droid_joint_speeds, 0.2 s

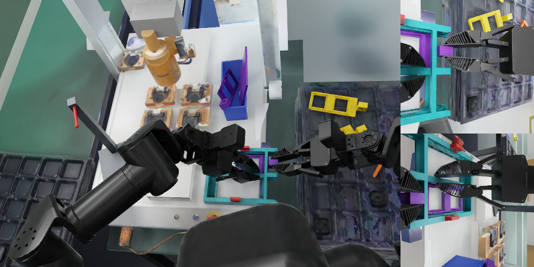R joints -28 -73 62 -110 -47 -5 27, 390 -145 33, 32 84 -43, 93 -36 -1, 16. L joints -65 30 -78 -101 23 34 -57, 382 -77 38, -23 -60 -77, -93 36 -1, 11. Camera -1 -9 967, 50 3 -86, -25 -95 -18

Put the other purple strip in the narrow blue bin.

[0.00, -0.01, 0.01, -0.01, 0.00, 0.00, -0.01, 1.00, 0.00, 0.00, 0.00, 0.00, 0.00, 0.00, 0.00, 1.00]
